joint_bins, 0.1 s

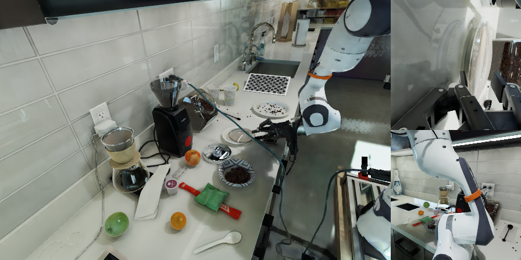R joints -48 31 -4 -135 114 118 -75, 463 -320 34, 91 12 -40, 39 6 92, 36. Camera 303 534 626, 42 -72 -55, -88 -47 -6

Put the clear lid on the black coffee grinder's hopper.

128 128 128 128 128 128 128 104
